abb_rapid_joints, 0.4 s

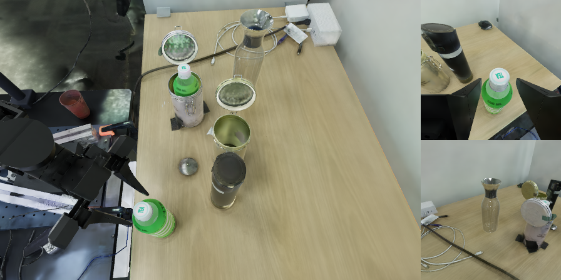R joints -28 59 38 -13 0 0, 292 -155 205, 72 -39 -57, -47 -88 0, 51. Camera 417 -244 616, 4 46 -89, 100 -7 1
MoveAbsJ [-27.7,59.3,37.5,-13.4,0.3,-0.1], vmax, fine, tool0;
g_MoveTo 50.8;

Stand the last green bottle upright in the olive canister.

MoveAbsJ [-27.8,61.4,37.5,-11.2,0.4,0.1], vmax, fine, tool0;
g_MoveTo 51.1;
